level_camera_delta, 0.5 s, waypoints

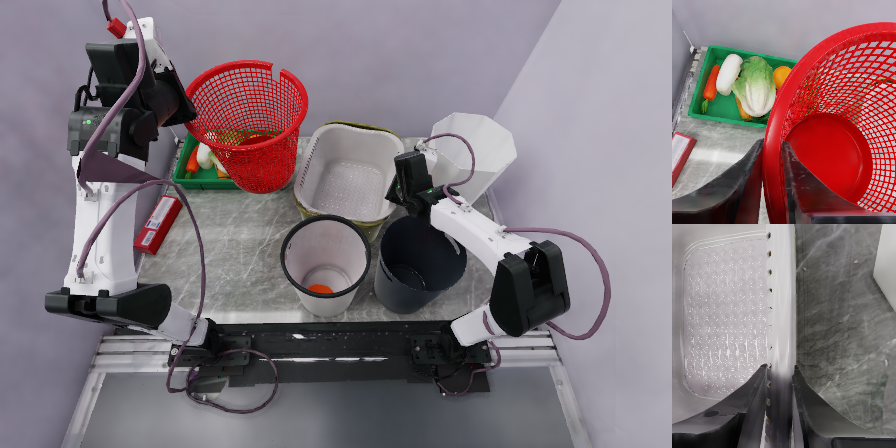R 182 695 524, 3 62 78, 94 25 -23, 20. L -297 413 525, -9 38 92, 98 -13 15, 16. Camera 864, 2 86 51, 100 -2 0

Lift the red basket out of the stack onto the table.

R500500500500500500480 L335608452494459498484
